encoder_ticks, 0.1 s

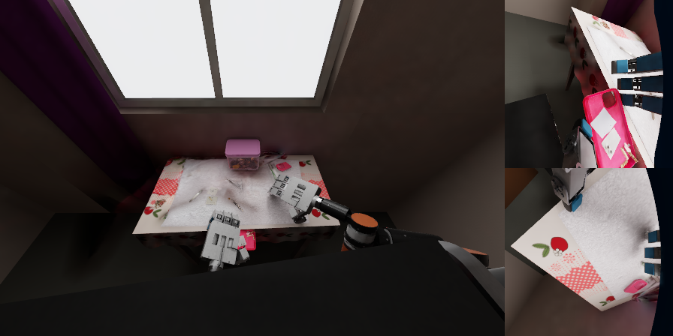R joints 118 -69 15 97 -28 -37 -142, 461 -242 34, 8 -49 -87, -99 -16 0, 142, tips -103 -34 149, -167 -204 124, -134 -217 126, -104 -235 124. L joints -82 -104 -22 61 -69 59 -84, 362 64 16, 14 37 -92, 95 21 23, 63, tips -101 51 143, -115 141 143, -85 152 141, -46 146 129. Torso joints 507. Base. Head -8 49. Camera 128 -9 707, 65 -9 -75, -14 -99 0
3394,1264,2220,3152,1727,1632,434,142,-103,-34,149,-167,-204,124,-134,-217,126,-104,-235,124,1117,864,1798,2748,1259,2719,1093,63,-101,51,143,-115,141,143,-85,152,141,-46,146,129,507,0,0,2048,1954,2602

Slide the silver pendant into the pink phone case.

3384,1261,2215,3168,1721,1612,431,142,-103,-34,149,-167,-204,124,-133,-217,126,-104,-235,124,1117,864,1798,2748,1259,2719,1093,60,-101,51,143,-116,142,143,-85,152,141,-46,146,129,507,0,0,2048,1955,2602
